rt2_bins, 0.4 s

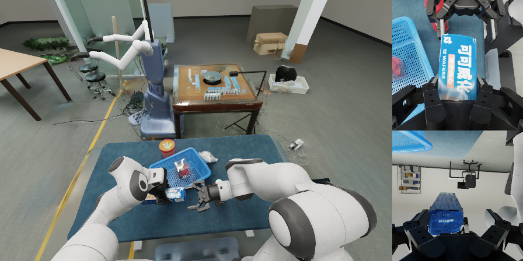R 294 38 238, -9 99 -11, -99 -10 -6, 85. L 309 125 259, 0 -48 -88, -100 -2 1, 50. Camera -45 18 1063, 69 -5 -72, -7 -100 0

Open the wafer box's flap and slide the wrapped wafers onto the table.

0 128 125 129 128 128 127 0 128 128 128 128 128 128 226
